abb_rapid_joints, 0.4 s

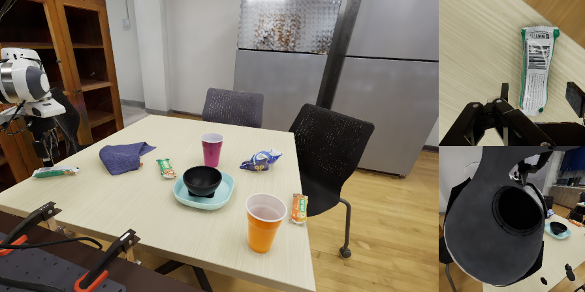R joints 37 42 4 -118 -6 159 93, 427 383 60, -1 1 -100, 77 64 0, 68. Camera 1 -341 440, 86 27 -43, 32 -95 4
MoveAbsJ [37.3,41.9,3.5,-117.8,-5.5,159.5,93.5], vmax, fine, tool0;
g_MoveTo 67.5;

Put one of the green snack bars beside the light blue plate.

MoveAbsJ [39.9,42.5,1.5,-117.1,-5.6,159.1,96.1], vmax, fine, tool0;
g_MoveTo 67.8;
